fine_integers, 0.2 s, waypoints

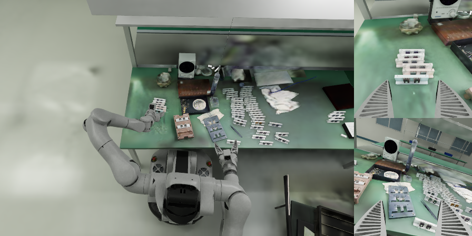R 365 -262 179, 93 -1 -37, 11 -95 30, 119. L 622 220 61, 70 -5 -71, -7 -100 0, 103. Camera -188 24 1378, 51 2 -86, 8 -100 2
36494,-26222,17923,24248,3835,16456,11896,62243,21969,6069,28769,-1030,11812,10340

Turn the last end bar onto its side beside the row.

36494,-26222,17923,24248,3835,16456,11890,62429,22509,5798,28753,-1070,11889,10520
